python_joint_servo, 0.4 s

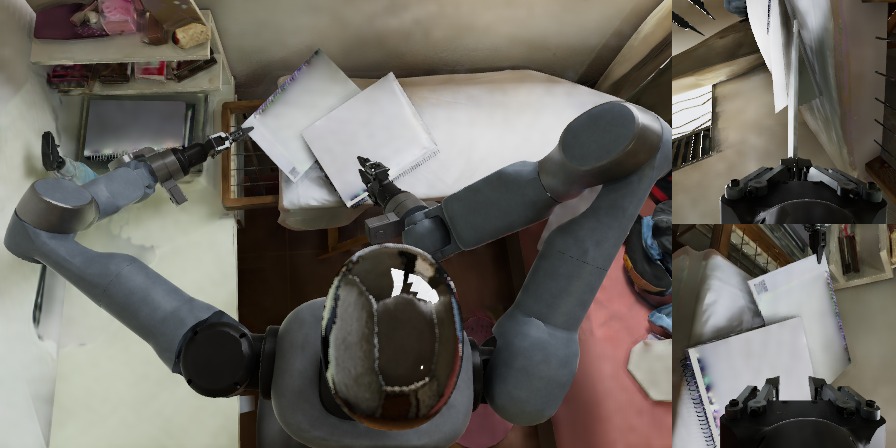R joints 60 71 -118 132 65 -30 48, 449 14 215, 72 42 -56, 55 16 82, 31. L joints 147 31 -57 -73 32 -9 -65, 550 281 165, 58 -80 -14, 22 32 -92, 4. Camera -34 53 1270, 31 1 -95, 6 -100 1
right.servo_j([1.040, 1.244, -2.058, 2.297, 1.137, -0.517, 0.837])
right.gripper.move(0.031)
left.servo_j([2.570, 0.544, -1.003, -1.269, 0.556, -0.156, -1.132])
left.gripper.move(0.004)

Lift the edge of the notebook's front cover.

right.servo_j([1.235, 1.225, -2.289, 2.396, 0.924, -0.428, 0.767])
right.gripper.move(0.030)
left.servo_j([2.553, 0.668, -1.027, -1.205, 0.598, -0.179, -1.125])
left.gripper.move(0.000)
